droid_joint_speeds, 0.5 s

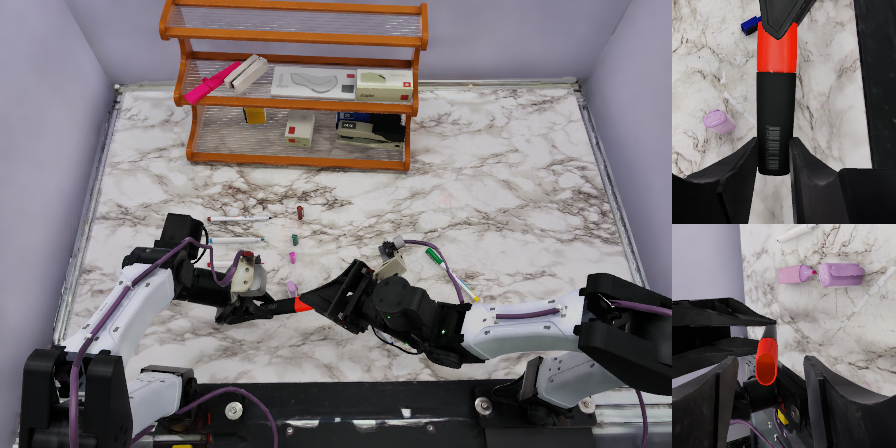R joints 69 83 28 32 16 80, 160 67 126, 58 73 -37, -2 -44 -90, 51. L joints -7 66 33 -47 63 79, 160 155 102, -3 -89 -45, -100 3 1, 24. Camera -159 46 962, 49 -1 -87, -2 -100 0

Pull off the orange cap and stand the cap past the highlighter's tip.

[0.01, 0.04, 0.02, 0.01, 0.01, 0.00, 0.43, 0.00, 0.00, 0.00, -0.01, 0.00, 0.00, 1.00]
